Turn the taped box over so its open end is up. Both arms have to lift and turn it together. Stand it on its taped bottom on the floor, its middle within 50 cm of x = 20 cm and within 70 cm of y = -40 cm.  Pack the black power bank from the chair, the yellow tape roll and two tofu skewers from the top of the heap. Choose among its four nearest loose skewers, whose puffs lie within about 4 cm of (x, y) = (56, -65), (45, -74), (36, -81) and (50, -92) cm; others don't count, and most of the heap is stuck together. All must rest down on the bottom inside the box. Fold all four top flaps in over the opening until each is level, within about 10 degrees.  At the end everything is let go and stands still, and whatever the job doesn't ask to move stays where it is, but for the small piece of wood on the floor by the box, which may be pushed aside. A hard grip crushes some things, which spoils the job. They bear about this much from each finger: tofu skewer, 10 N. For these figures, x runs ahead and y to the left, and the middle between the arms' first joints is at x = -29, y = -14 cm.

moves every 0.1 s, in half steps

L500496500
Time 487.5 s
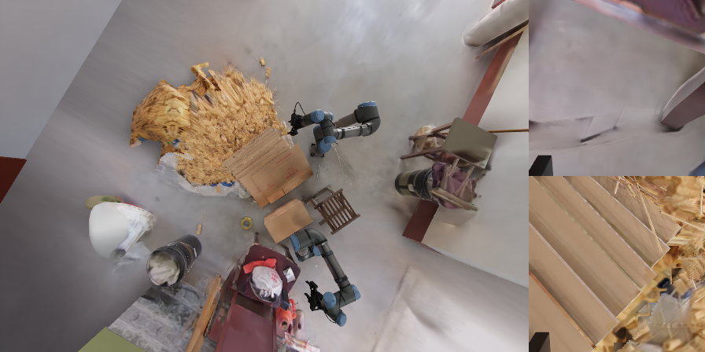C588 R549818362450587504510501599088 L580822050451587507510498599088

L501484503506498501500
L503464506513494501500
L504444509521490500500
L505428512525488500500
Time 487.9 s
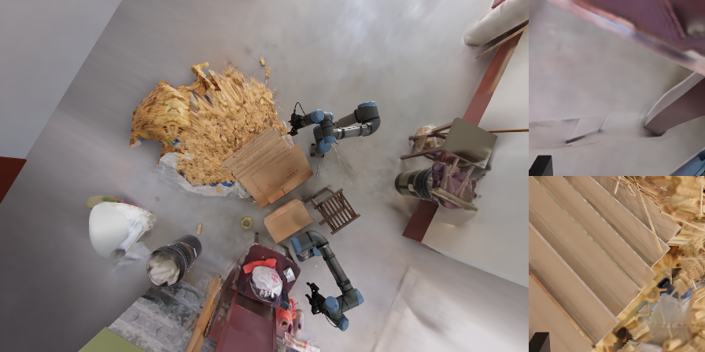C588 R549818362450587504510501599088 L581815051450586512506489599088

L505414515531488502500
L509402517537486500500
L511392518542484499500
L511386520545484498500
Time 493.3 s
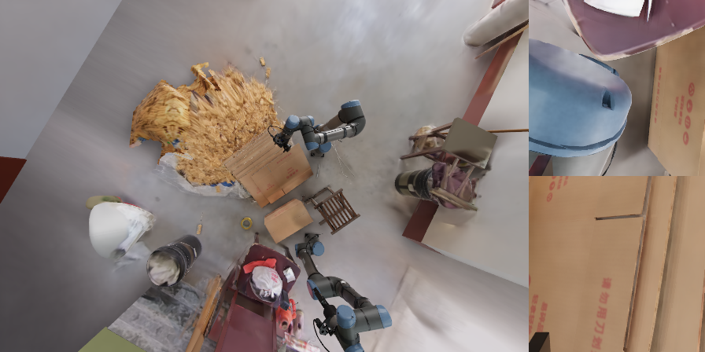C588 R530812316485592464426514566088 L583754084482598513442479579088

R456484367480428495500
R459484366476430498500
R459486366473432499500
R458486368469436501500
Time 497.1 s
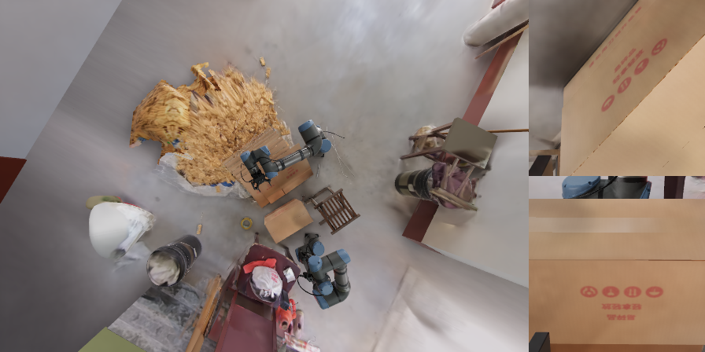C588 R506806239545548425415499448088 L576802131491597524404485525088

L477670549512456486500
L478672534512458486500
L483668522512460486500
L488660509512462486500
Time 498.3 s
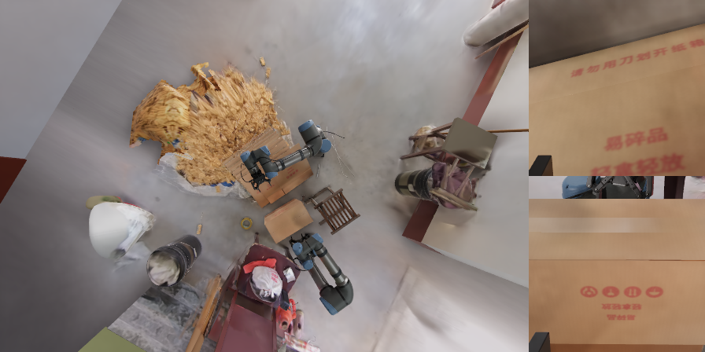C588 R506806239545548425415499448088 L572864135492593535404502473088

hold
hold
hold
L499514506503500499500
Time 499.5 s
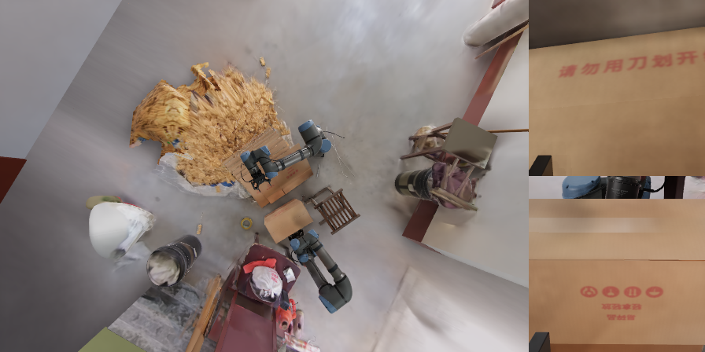C588 R506806239545548425415499448088 L571887143492588547407510466088

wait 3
R499502497
R497514489
R496530475
R494552462502500501500
R495568449504500500500
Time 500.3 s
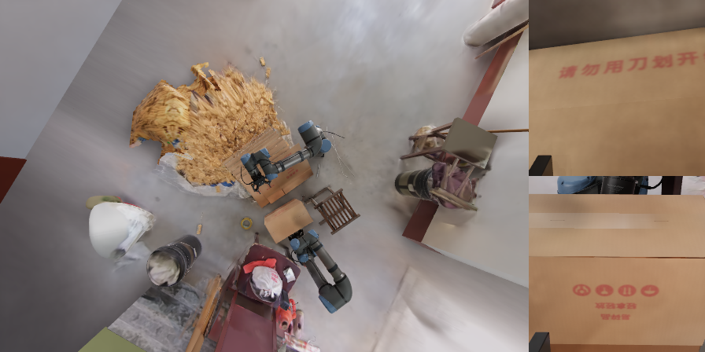C588 R505811234545548425415499448088 L571887143492588547407510466088

R495584440
R500596431504498500500
R506606425
R513612420503500502500
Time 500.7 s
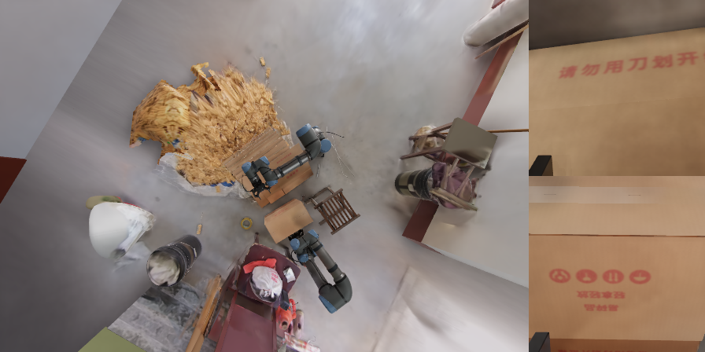C588 R506828221545550426415499447088 L571887143492588547407510466088

R523618419
R532622419503500502500
R540624422
R549624427
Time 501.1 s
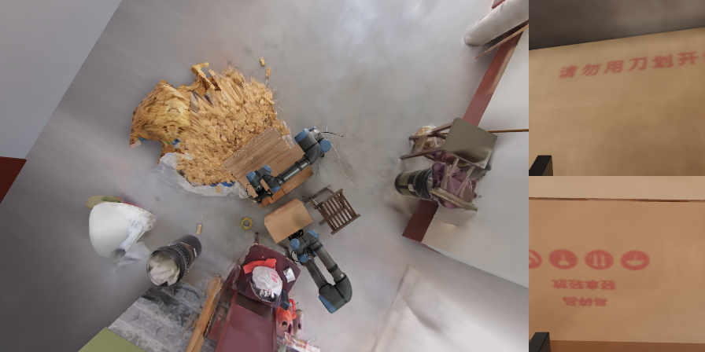C588 R512849207544552427415498447088 L571887143492588547407510466088

R557620433
R562614439
R566608445
R570600455
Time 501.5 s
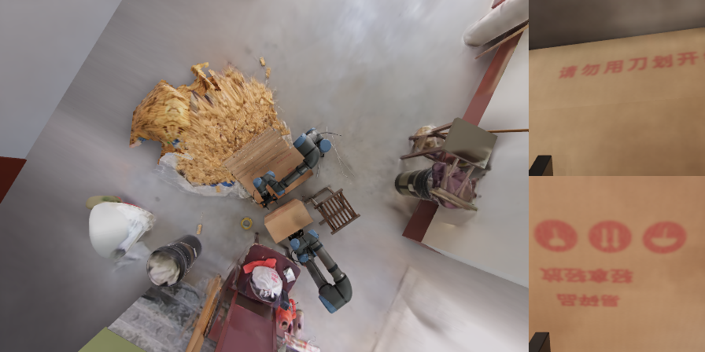C588 R524868196545552427415498447088 L571887143492588547407510466088

R570590462500502500500
R568580470
R564570477
R556560483499502497500
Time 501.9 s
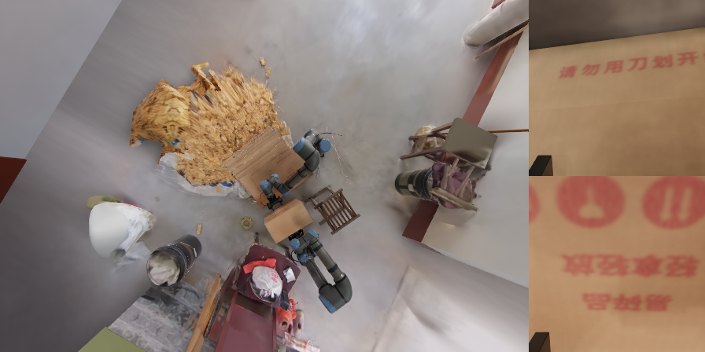C588 R536881191544551426415498448088 L571887143492588547407510466088

R545548489
R533536494
R521522496
R508514498
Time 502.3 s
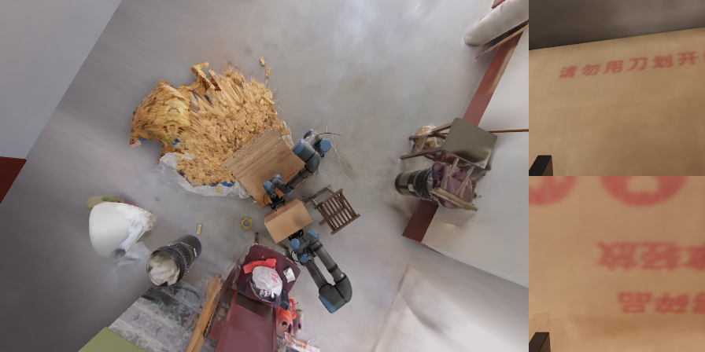C588 R542886189544550426414498448088 L571887143492588547407510466088

R503508499
R500506500
R500506500
R498504499
R498504499
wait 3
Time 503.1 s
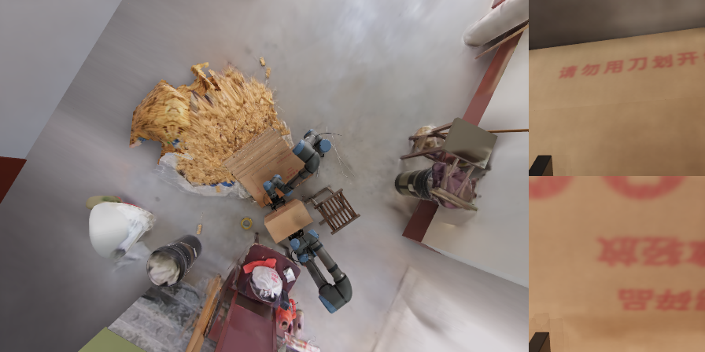C588 R542887189544551426414498449088 L571887143492588547407510466088

hold
R500502500 L499498502500498500460
L499498502500498500460
R501502498 L498500503500498500460
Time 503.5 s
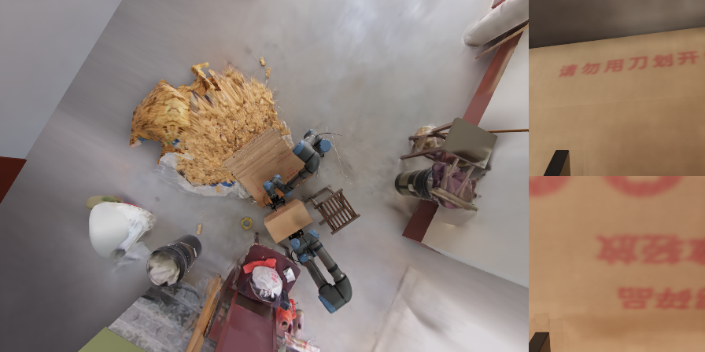C588 R542888189544551426414499449088 L571887144491588547407510465066

R502500497 L496500502502500501460
R503500495 L497500505502500501460
R503500495 L497498505500500500460
R502500497 L498500503500500500461
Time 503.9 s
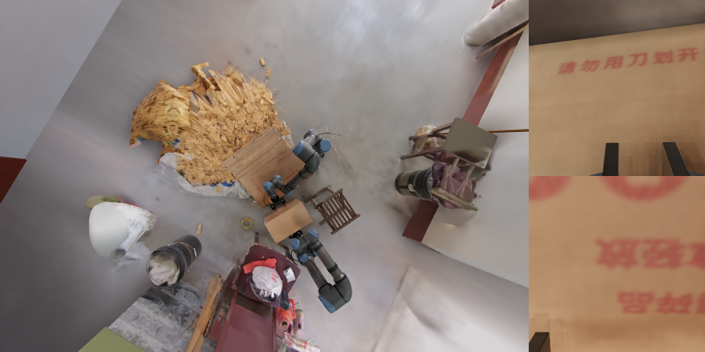C588 R542888188544551426414499449088 L571887144491588547407510465016

R502500497 L496498502500500500477
R502500497 L496500502500500500492
R503500495 L498500503
R503500495 L497500505
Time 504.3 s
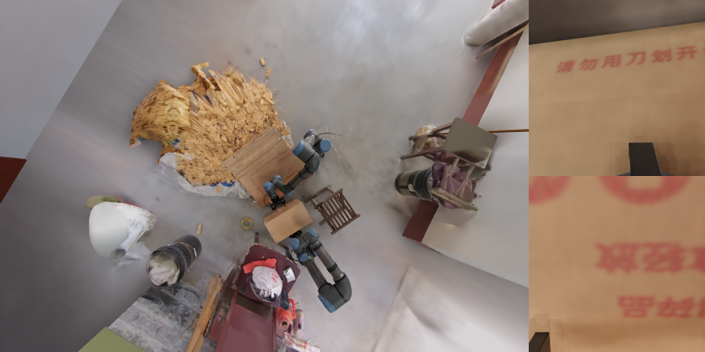C588 R542888188544551426414499449088 L570887145492588547407510465000

R503500495 L497498505
R503500495 L496498507
L497498505
R504500498 L497498505
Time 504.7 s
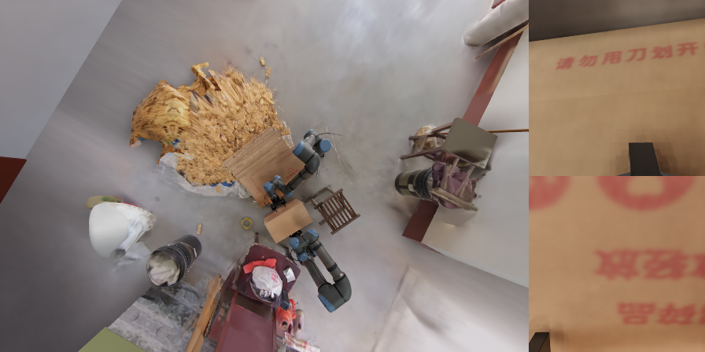C588 R543888187544551426414499449088 L570887145492588547407510465000

R504500498 L495498504
R504500498 L495498504
L497498505
R504498498498498499500 L497498505
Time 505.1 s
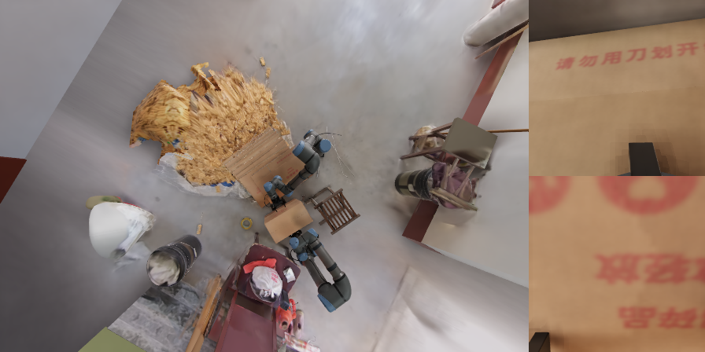C588 R543888187544551426414499449088 L570887146492588547407510465000

R504498498 L497498505
R504498498 L497498505
R505500499 L497498505
R505500499 L497498505
R504500498 L497498505
R504498498 L497498505
R504498498 L497498505
R505500499 L497498505
R503490502 L494488506501502505500
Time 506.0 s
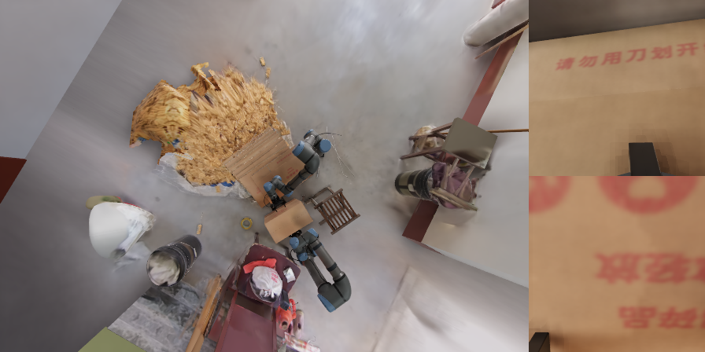C588 R543888187544550426414499448088 L570887146492588547407510465000

R504480505500502500500 L492480507499502511500
R504468509500506500500 L486470508497504514500
R505464512498508499500 L484466512496506516500
R503460515497508501500 L480462514495510518500
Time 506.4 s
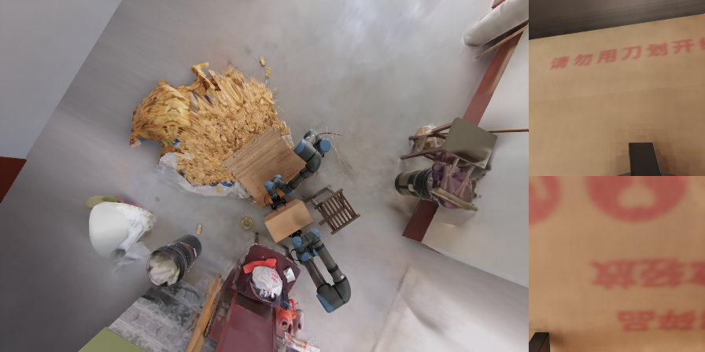C588 R543883189541550424412499452088 L568882147486589544405501468000

R502458520497510501500 L478460518494512519500
R501452526497514501500 L472458521493514521500
R503452532498516499500 L468456523493516524500
R500452537498520499500 L461454528495520525500
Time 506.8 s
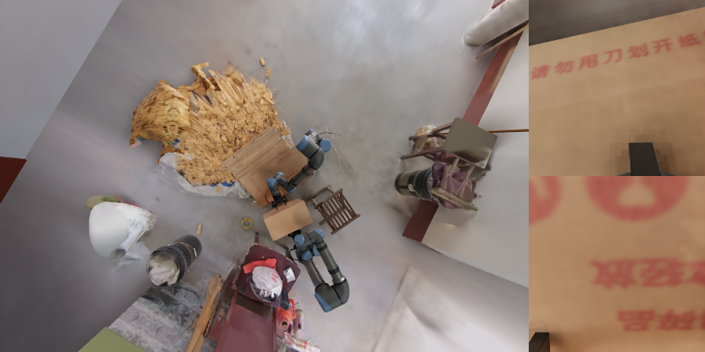C588 R543876194534549420408499460088 L563875149479589541403487478000

R502454538498522499500 L460456530495522525500
R501450539498522499500 L457452531494524527500
R502446538497522501500 L459450532495524529500
R501442535497520501500 L461446533496522532500
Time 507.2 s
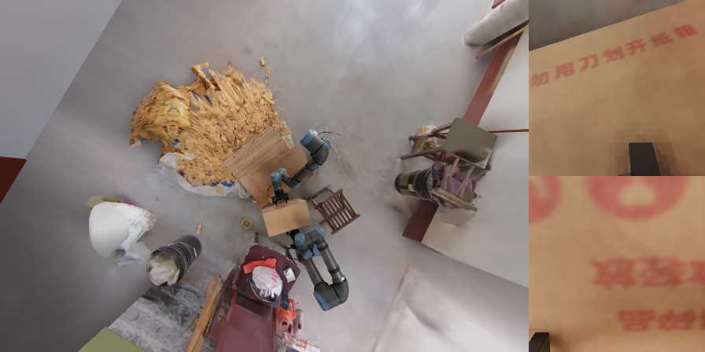C588 R542867201522549416404499474088 L556867154470586541405470493000

R502442533498520499500 L462444531496520535500
R503440532499520495500 L464444530496520535500
R503442532499520493500 L464442530498520536500
R502444529499518490500 L467446530500520537500
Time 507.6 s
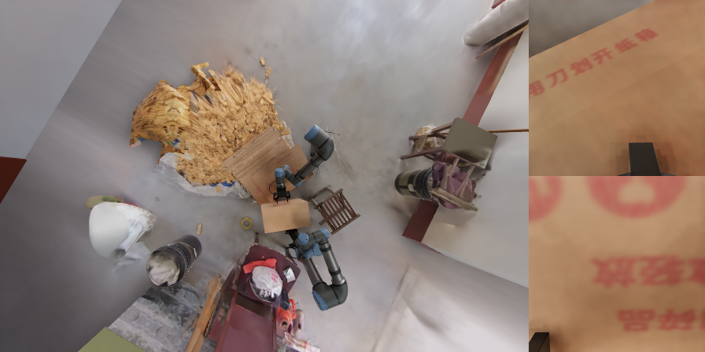C588 R542857207513548413401502486088 L549858158457579543414450506000

R501446526499516486500 L469446531502520538500
R501446526498516478500 L469446531503520527500
R501446526498518471500 L471446532504518516500
R502450524496516468500 L474448529506518506500
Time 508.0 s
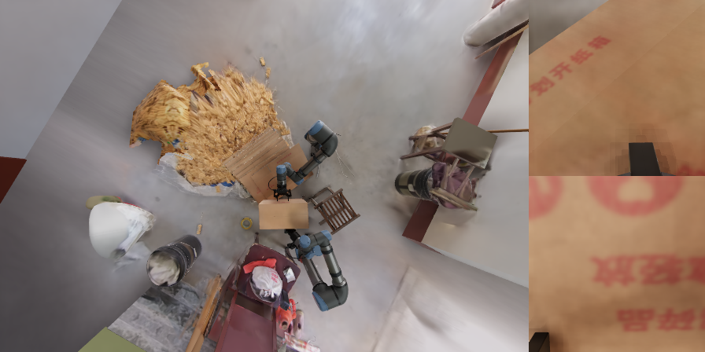C588 R542848212510545411401516497088 L544848163450572549424437516000

R502454520493514464500 L478454527504516500500
R502462513489512464500 L484462521505512499500
R501466507487512463500 L488470516504508498500
R502478501486508464500 L497478510505506499500
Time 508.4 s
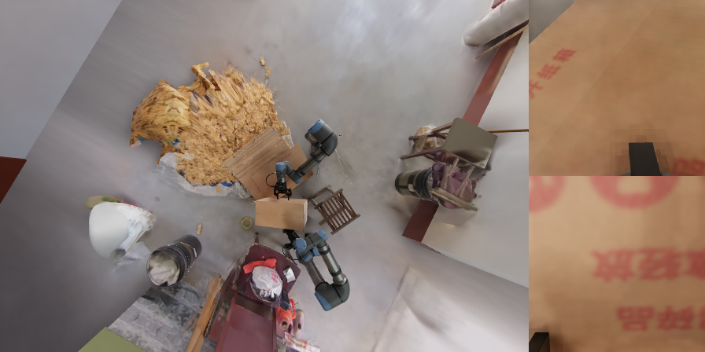C588 R542841214512537408408539503088 L541842165454571554425437520000

R500486500486508464500 L498482508505504499500
R501488498483508465500 L501488505505504499500
R501490498484510463500 L499488506
R501496498484510463500 L500490504505502499500
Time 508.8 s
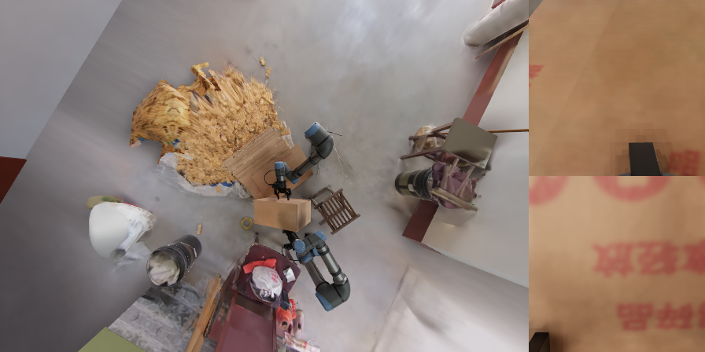C588 R542839214514524404419559503088 L541841166456571556425437520000

R499496497483512465500 L500494504
R499498497482514467500 L500494504505502499500
R500498496485514466500 L500496504505504499500
R502502497485516466500 L500496504505504499500
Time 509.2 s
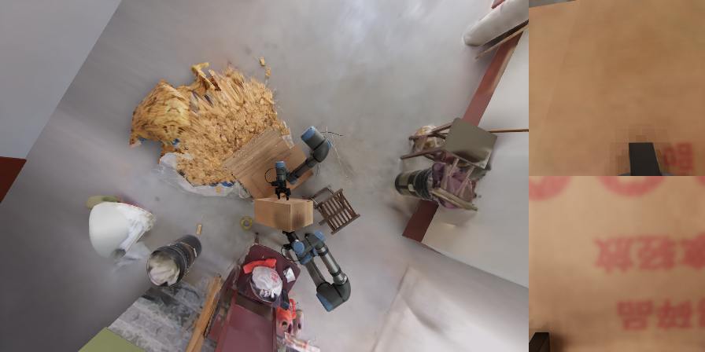C588 R542839213509511401434575502088 L541840166458570558424438519000

R500500496485516466500 L500498504
R501502498490512478500 L500498504
R501502498497504489500 L500498504
R504502498 L500498504
